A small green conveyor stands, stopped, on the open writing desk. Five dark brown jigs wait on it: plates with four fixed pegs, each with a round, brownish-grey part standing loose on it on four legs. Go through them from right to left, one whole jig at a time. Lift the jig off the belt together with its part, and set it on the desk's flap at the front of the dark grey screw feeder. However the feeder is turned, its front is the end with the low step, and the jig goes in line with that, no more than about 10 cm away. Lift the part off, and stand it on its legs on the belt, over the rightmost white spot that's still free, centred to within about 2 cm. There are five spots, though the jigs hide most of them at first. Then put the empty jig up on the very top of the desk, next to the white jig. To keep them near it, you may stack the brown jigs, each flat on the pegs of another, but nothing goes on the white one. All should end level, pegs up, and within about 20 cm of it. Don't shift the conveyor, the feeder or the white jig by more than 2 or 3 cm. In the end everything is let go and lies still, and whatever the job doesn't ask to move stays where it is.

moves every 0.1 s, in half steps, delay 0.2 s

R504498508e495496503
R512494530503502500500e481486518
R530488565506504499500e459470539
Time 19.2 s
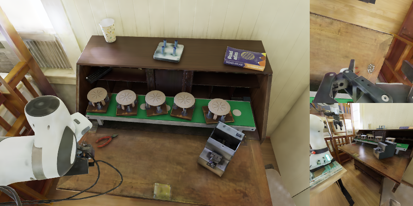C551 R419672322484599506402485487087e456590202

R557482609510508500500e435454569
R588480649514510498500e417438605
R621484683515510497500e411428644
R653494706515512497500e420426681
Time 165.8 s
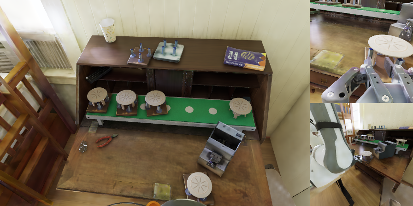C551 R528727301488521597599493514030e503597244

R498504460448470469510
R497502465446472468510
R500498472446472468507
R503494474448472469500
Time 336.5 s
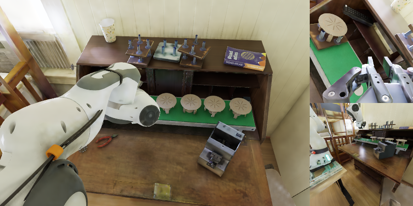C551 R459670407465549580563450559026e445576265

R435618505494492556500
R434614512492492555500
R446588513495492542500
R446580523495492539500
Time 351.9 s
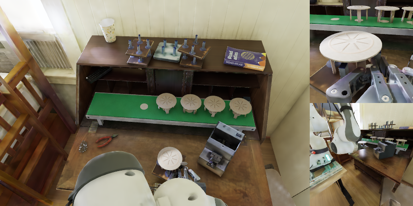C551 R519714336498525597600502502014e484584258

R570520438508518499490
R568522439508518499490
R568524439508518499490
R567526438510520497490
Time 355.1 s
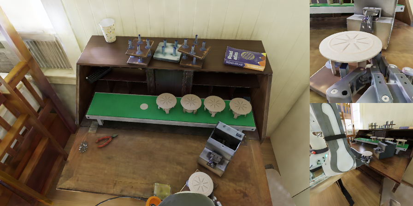C551 R548734313526521594596502473013e508602247

R496498502
R496498502
R496498502
R496498502
R496498502
R496498502
R496496502499490502514
R495496503499482502505
R499496502499474502511
R507506498496470502500
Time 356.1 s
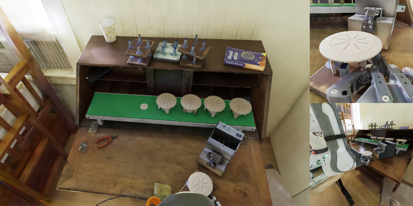C551 R547733313524520595597502475017e508602247

R507516488495470503505
R512526479493474505500
R514530460495484506500
R517532447495492506500
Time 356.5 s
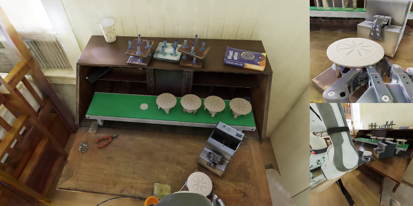C551 R546729313511519598599499489025e507600247

R516530426495496506500
R516526408497500508500
R517522411497502508500
R513510432481500508500
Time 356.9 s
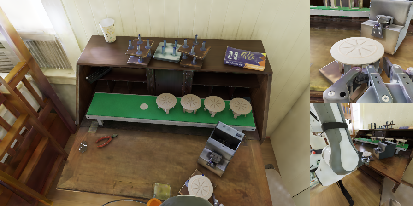C551 R545728306505520598600499495025e506600245

R505500455464496507500
R497488485449492506500
R489482501439490506500
R483478512433490503540
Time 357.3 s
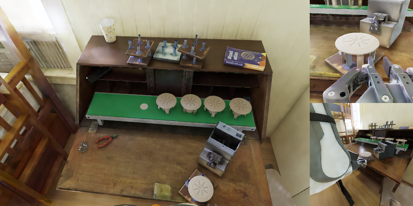C551 R546727297504524597600501496025e503597243

R479476514433490501540
R478478511434490499540
R480480509436490497540
R484484508437492496539
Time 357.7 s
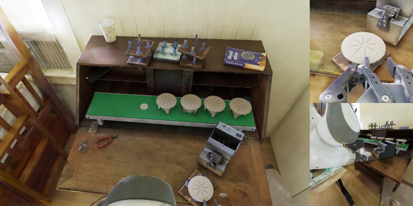C551 R542722300497549587600501503043e487585250

R488486508438492494530
R491486511439490493521
R493484515441488491511
R498484519442488487500
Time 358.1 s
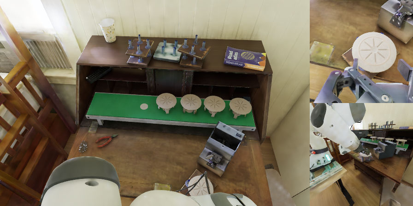C551 R537718304490571570599502512081e470578254

R500484523444488484500
R500486526447486481500
R502486530449484480500
R501488534452484480500
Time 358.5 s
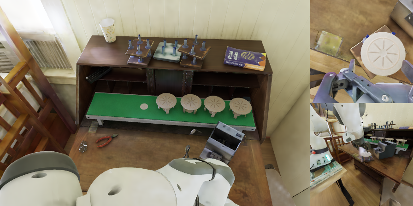C551 R532715306487588546598504522087e458576256

R503488538453482478500
R504490544457480476500
R506490551460478476500
R507492559464476474500
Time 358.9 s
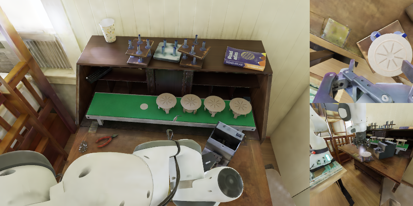C551 R528714308489597519595505532087e451575258

R507494565467474474500
R507496569469472475500
R505500571470470476500
R504506572472470478500
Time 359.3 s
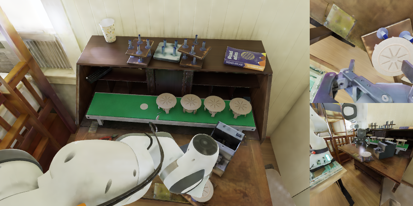C551 R524713310499600495590503544087e448575260

R503512577473468479500
R502522581478468480500
R501528585479466481500
R501538585481464482500
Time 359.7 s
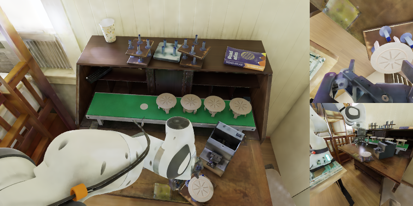C551 R522713313516596476582501558087e448576262

R499544588482464484500
R498540586492474491500
R497542584496476492500
R499542581498478493500
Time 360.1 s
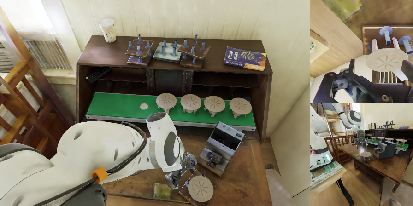C551 R522716315534587465570501571087e453577265

R497542577498478493500
R494540575500482497500
R494540572501484498500
R495538570501484498500
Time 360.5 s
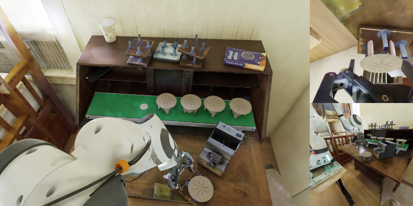C551 R523719317545581463562501578087e460578268

R496540566501484496500
R495542565499484494500
R493542563501486498500
R490538564505492504500
